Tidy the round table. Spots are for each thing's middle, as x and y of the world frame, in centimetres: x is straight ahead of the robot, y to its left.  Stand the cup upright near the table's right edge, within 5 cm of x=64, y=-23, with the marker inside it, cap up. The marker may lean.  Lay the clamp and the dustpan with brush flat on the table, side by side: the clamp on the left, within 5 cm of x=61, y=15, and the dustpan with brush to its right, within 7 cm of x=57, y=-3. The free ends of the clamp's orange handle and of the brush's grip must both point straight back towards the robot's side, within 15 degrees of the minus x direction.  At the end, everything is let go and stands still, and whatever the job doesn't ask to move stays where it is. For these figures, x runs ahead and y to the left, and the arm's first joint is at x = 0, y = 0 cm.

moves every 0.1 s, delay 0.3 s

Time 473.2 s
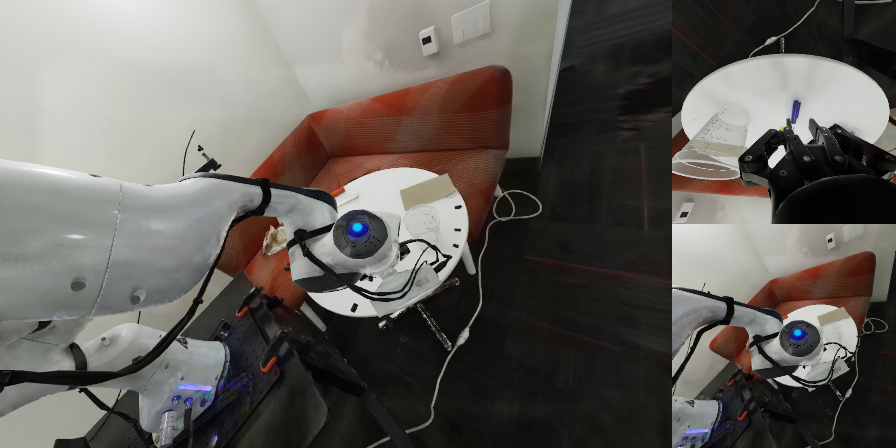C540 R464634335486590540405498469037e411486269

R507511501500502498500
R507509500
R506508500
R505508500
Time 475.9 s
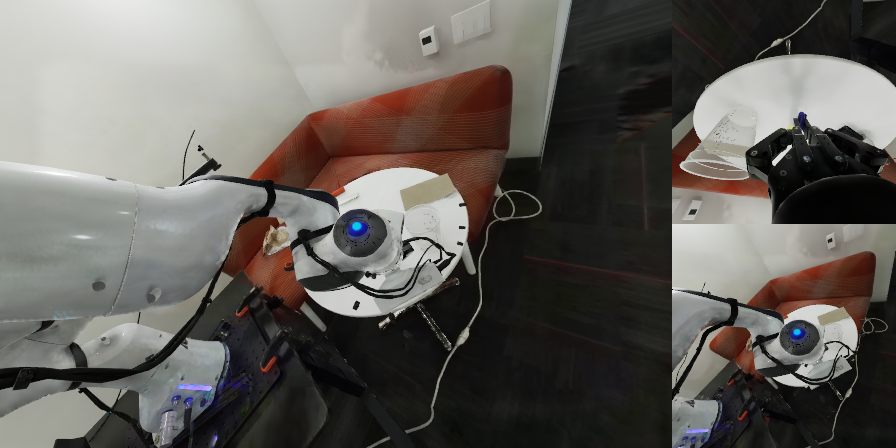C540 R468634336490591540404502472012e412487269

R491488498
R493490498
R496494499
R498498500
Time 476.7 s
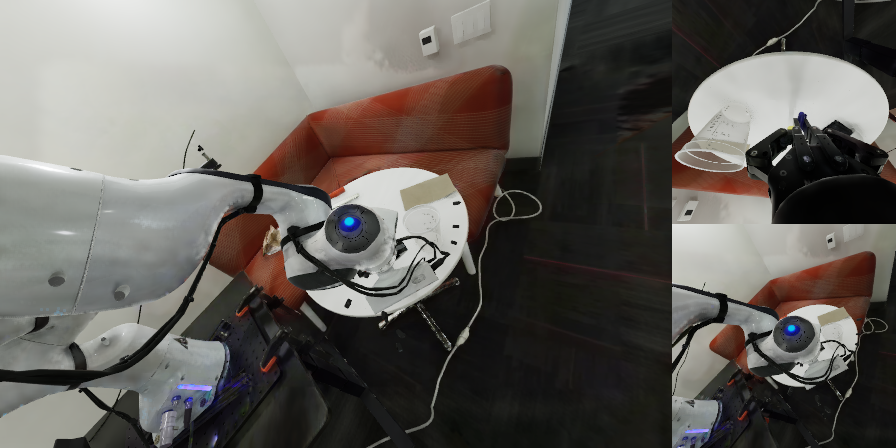C540 R465630335487591540404500471012e410483268

R502502502
R502502502
R502502502
R502502502
R502502502
R506494502497498499490
R510486503494497498490
R517468504488493495490
R522452502481490493490
R527438501474487491490
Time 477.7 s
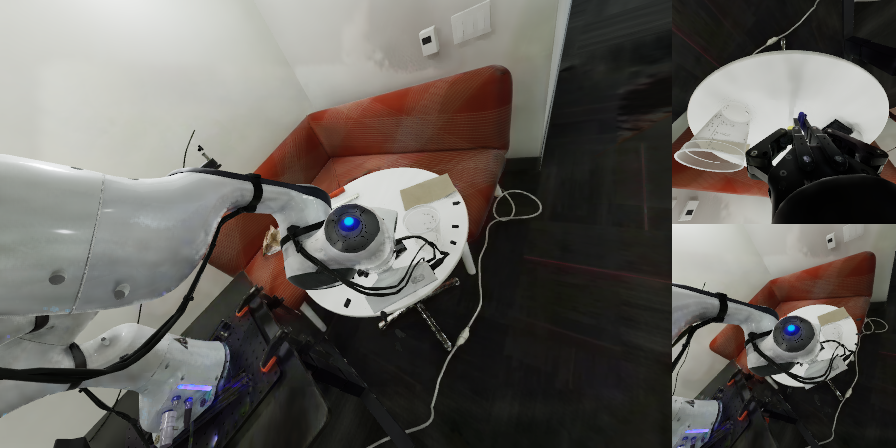C540 R465630336487591540404500471012e409483270

R531428500470486489490
R534426499468485486490
R536428498468485483490
R539435497468484481490
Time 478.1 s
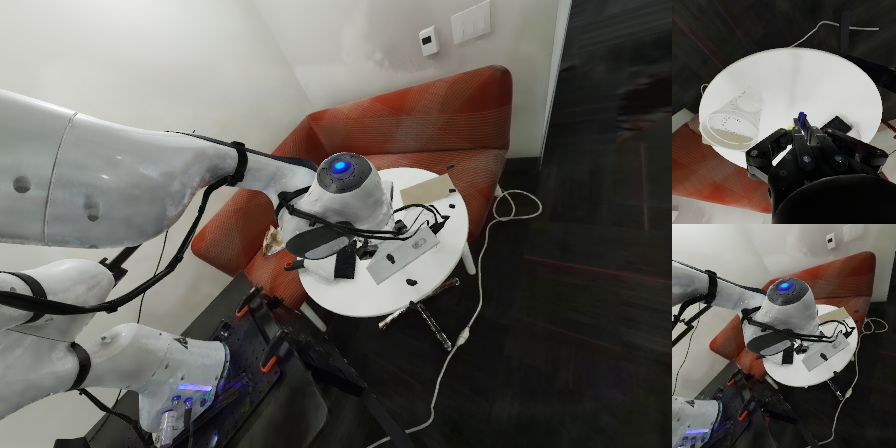C540 R471619340489596526408500461012e405476280

R541442497467483479490
R545451498467483476490
R548458500468482474490
R549468502470482472490
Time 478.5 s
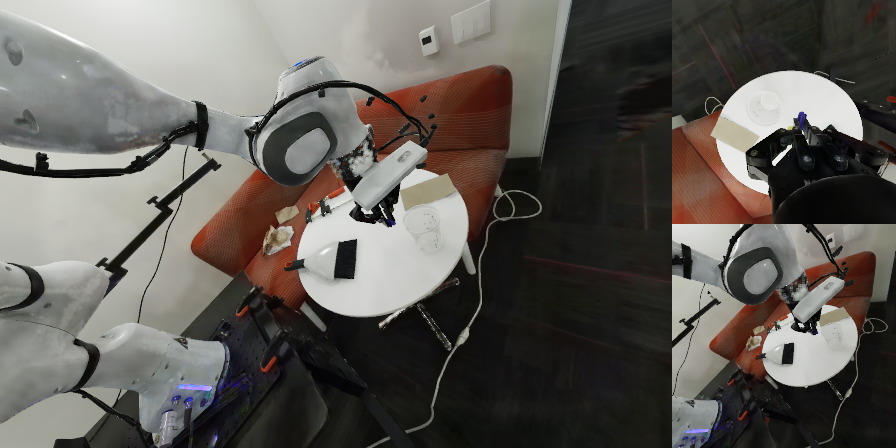C540 R481598343504600495417501444012e395466294

R548475503472483472490
R542497504477485475490
R536518505481488478490
R526539504487492485490
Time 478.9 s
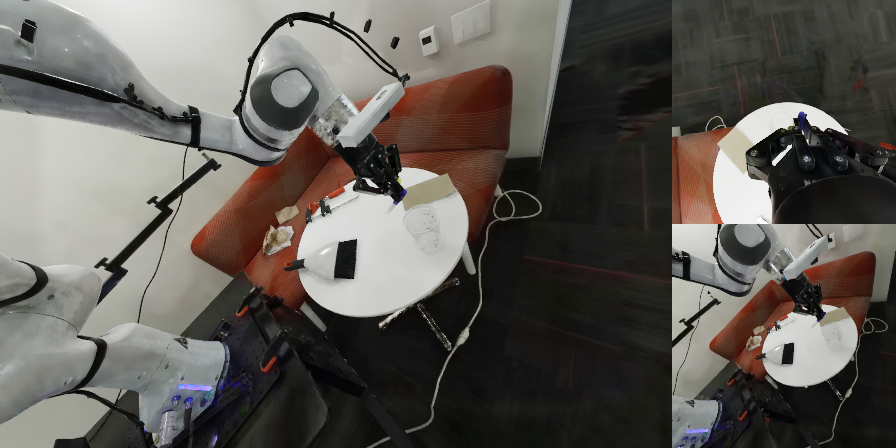C540 R493585345533589469431500428012e391465304

R519552503492495490490
R514555503496498494490
R513554504498499495490
R512549505500499496490
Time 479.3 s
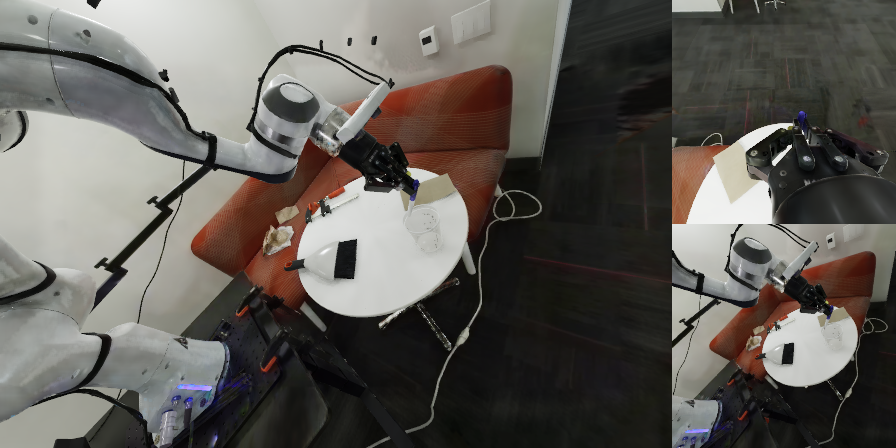C540 R499588346553574459440499420012e392469312

R511545506501498496490
R510538506501498497490
R509533505501498497490
R509526505501498497490
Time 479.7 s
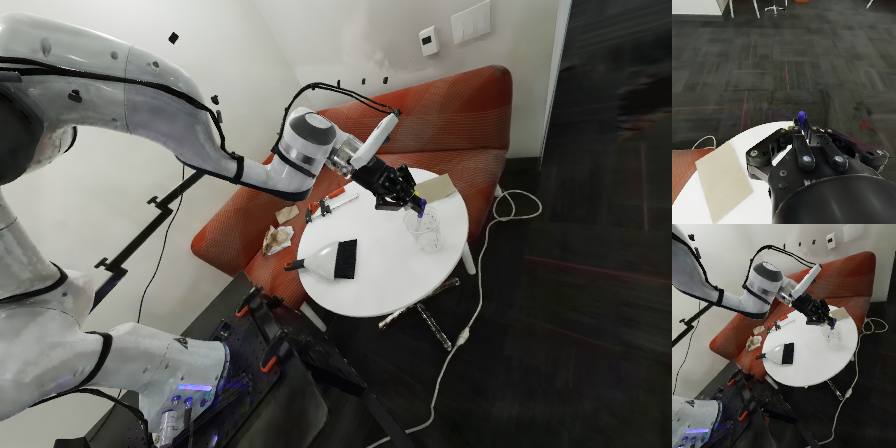C540 R499603346554572457440497420012e397477317

R509521505502498497490
R509514504502498497490
R509510504502498497490
R509507503501498497490
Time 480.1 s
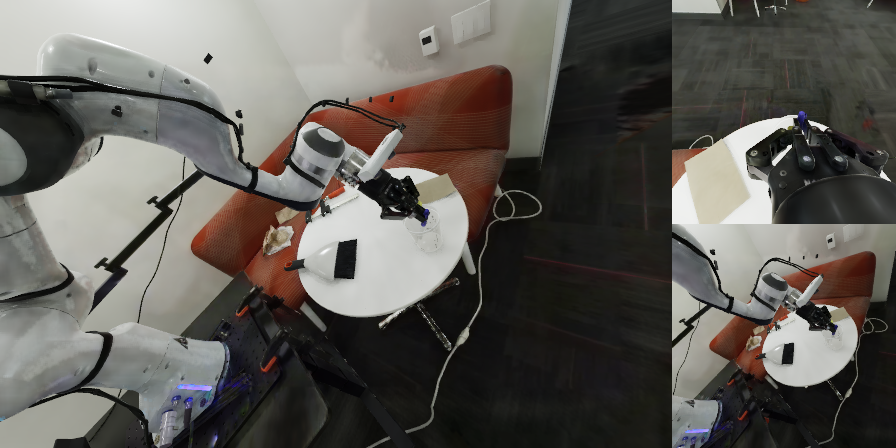C540 R499611347555571456440497420012e400482319

R508506503501498498490
R508506503501498498490
R507506502501498498490
R506506502501499498523
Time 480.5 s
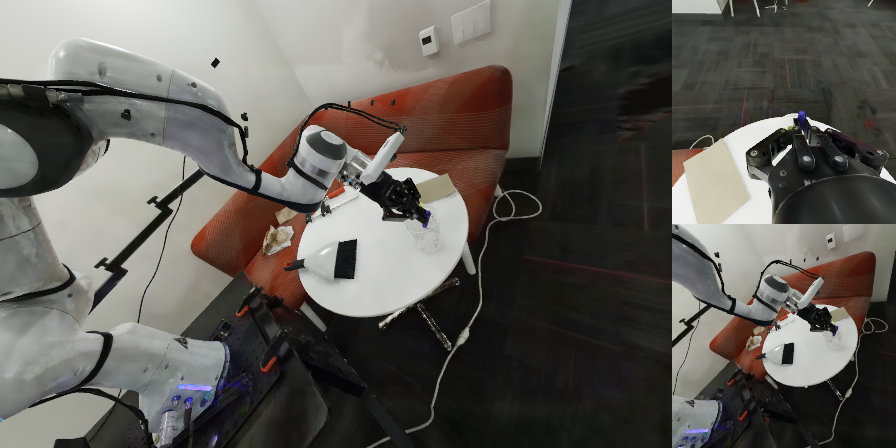C540 R500612347555571457440498420012e400484320

R504505501501499499523
R502503501501499499523
R501501501500500499513
hold
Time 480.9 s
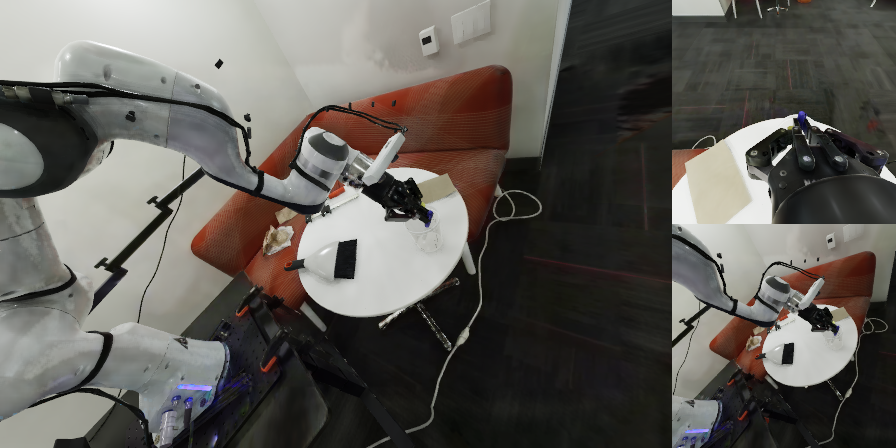C540 R501614347556571458441499419018e401485320

hold
hold
R499499498
R499499498
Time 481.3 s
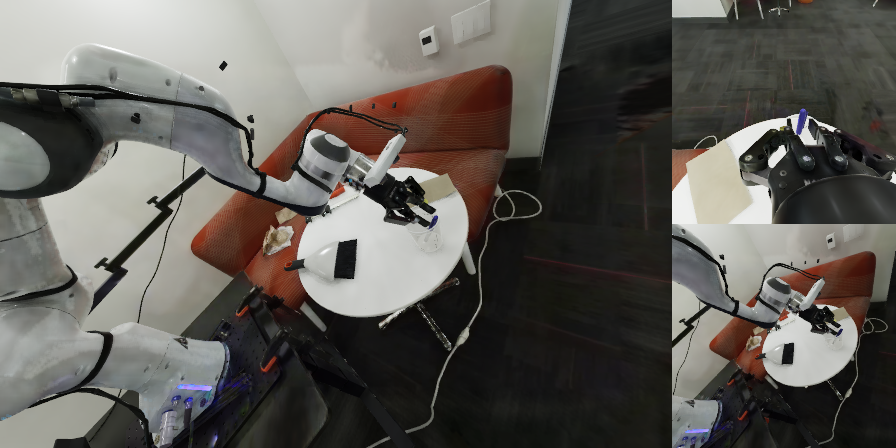C540 R502614348557571459442500419036e401485321

R499499498
hold
hold
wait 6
R499490500
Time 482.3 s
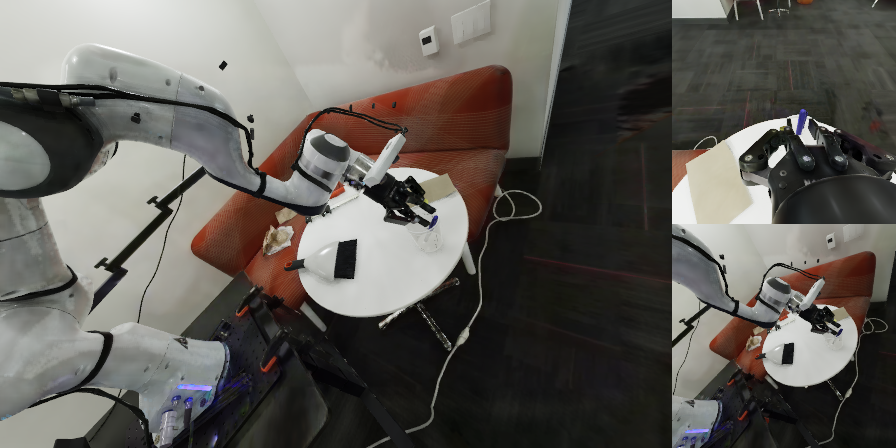C540 R502614348557570458441500419036e401485321

R499480500
R491462501501499502500
R481446503502498504500
R453456504505495509532
R429472505506492513532
R411494504508490516528
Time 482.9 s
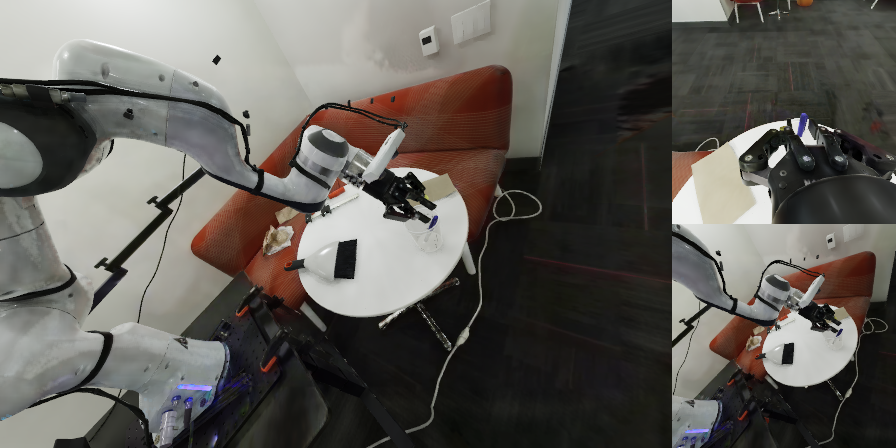C540 R503610349558570458441501419036e400483320

R403509503509488518518
R402515502509488519509
R404516502510488519500
R406514504509488519500
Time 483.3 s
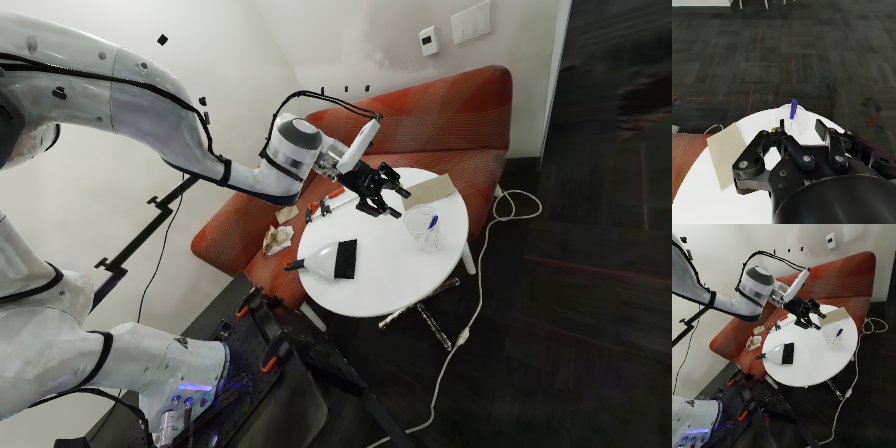C540 R487603353554577465446500416063e392472316

R407513505509488518500
R408512506509488518500
R409511506508488518500
R410511506508488518500
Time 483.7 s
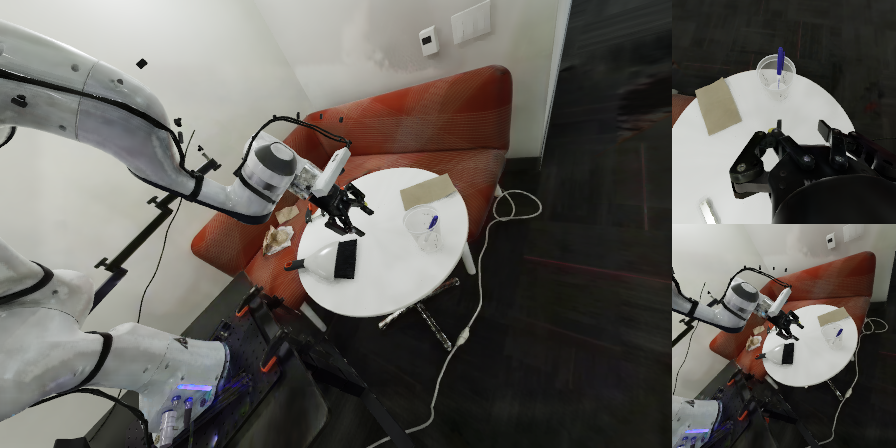C540 R461611356543587477455499411068e387465313

R412511507508488517500
R413511508508488517500
R414511508507488517500
R418510508507489517500
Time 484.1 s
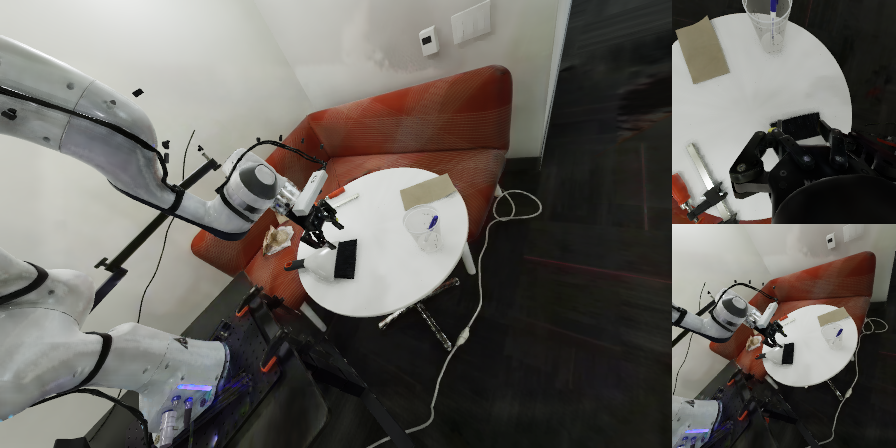C540 R435617359530595487464498407068e384462311

R421510509506489516500
R432509508506491515500
R441509508505492513500
R456507507505493511500
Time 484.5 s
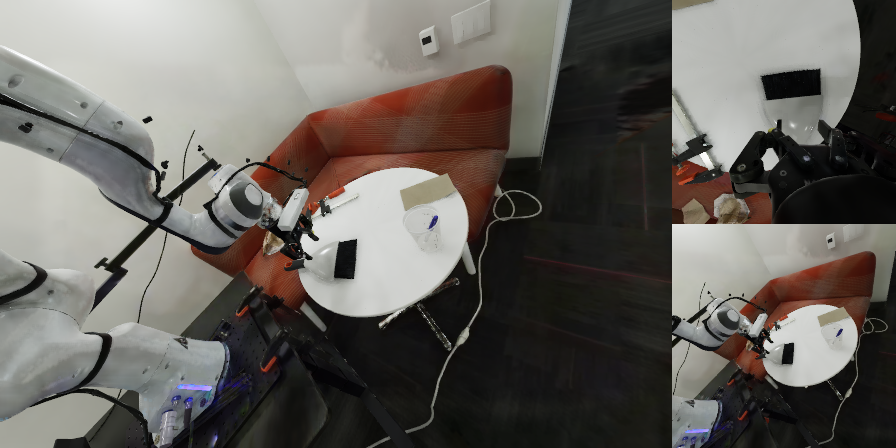C540 R409623362515599493474498403068e383462312

R468505507505495509500
R481502506505496507500
R489500505504497505500
R494498504504498504500
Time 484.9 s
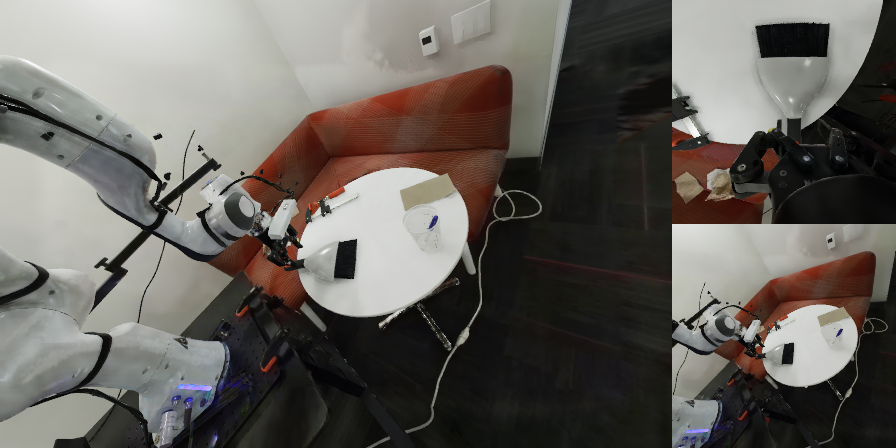C540 R393626363505600496481497402068e383463314

R495497504504498503500
R496497504504498503500
R495497504504498503500
R496497503503499502500
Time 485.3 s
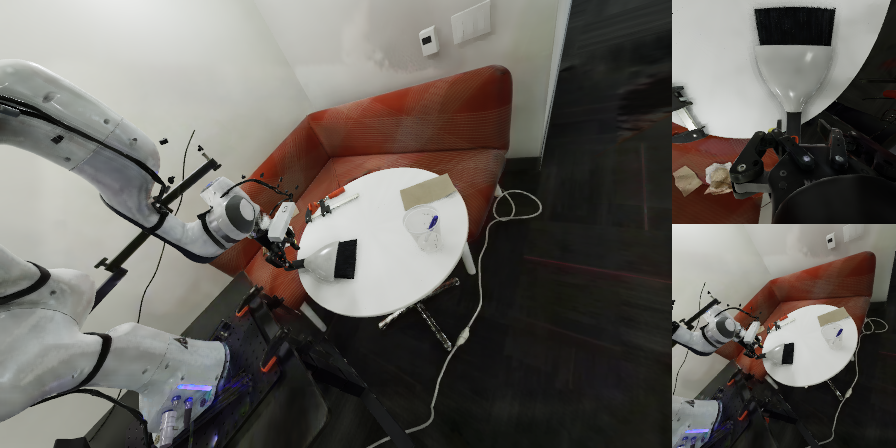C540 R390627363502600496482497402068e384463314

R498498501
R499498501
R499499500
hold
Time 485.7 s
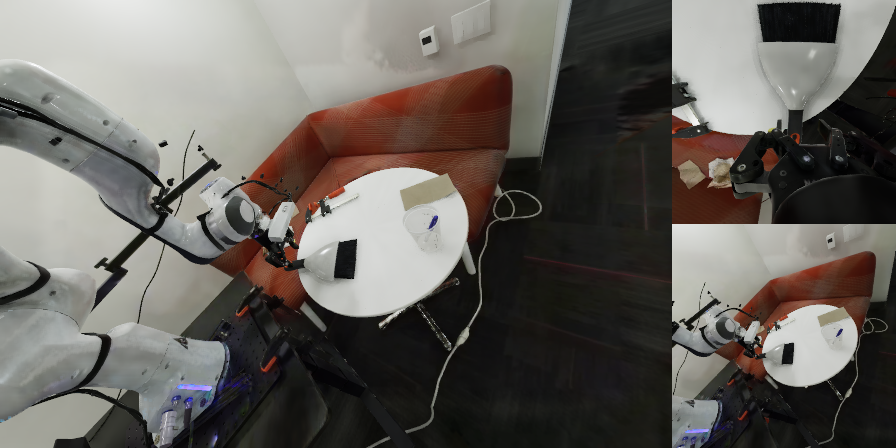C540 R389627364500600499484499401068e384463313

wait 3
R500508500
R500517501
R499529501
R499540503
R500541505
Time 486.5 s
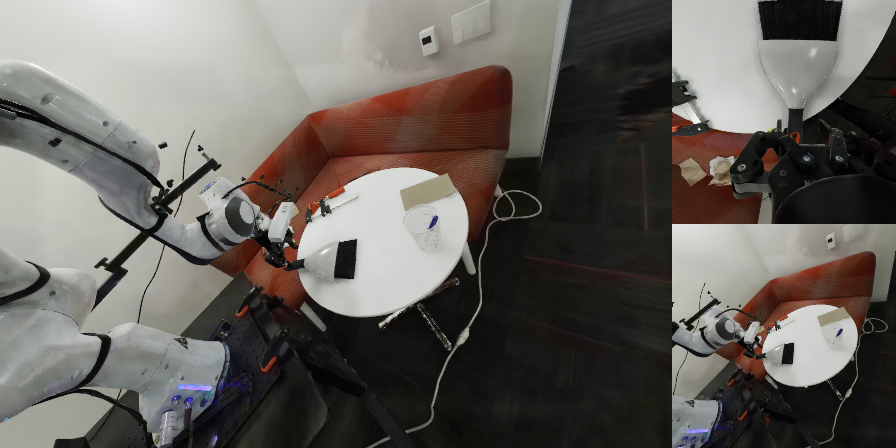C540 R388627364500600500484500401068e385464314

R502538506
R503528507
R505519506
R506512506
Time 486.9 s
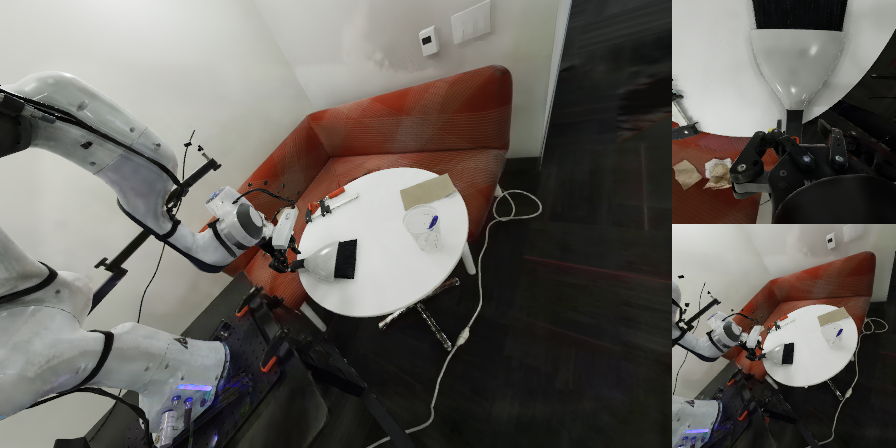C540 R387634363499600500484500401068e386469319

R506508505
R506506504
R505506503
R504506503500500499460
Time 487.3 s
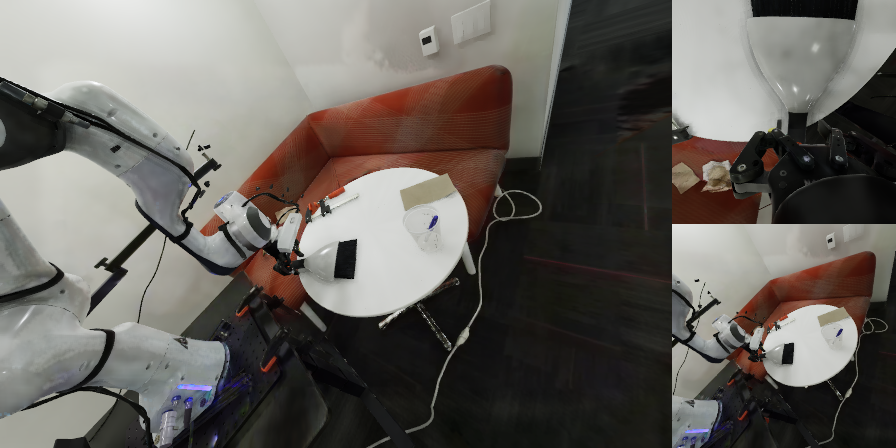C540 R387638364499600500484500401068e388473323

R502505502500500500460
R501504501500500500460
R500502500500500500460
R500500500500500500460
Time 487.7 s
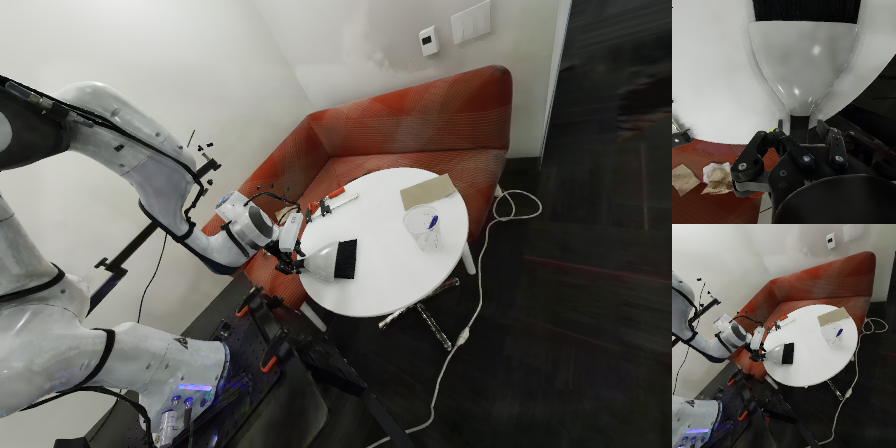C540 R388639364500600500484500401059e388474324

R500499500500500500464
R500499500500500500464
R500499500500500500464
hold
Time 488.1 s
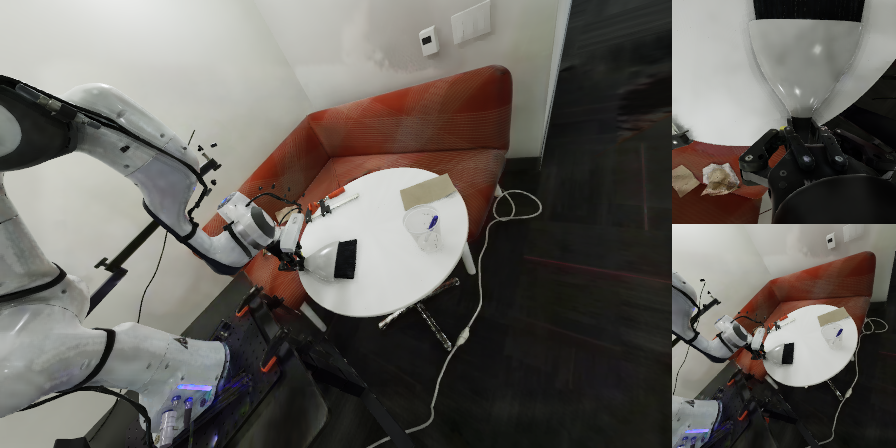C540 R388640365500600500484500401035e389475325

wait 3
R500490500
R500481500
R500468500
R501456496
R502455490
R503459485497499498490
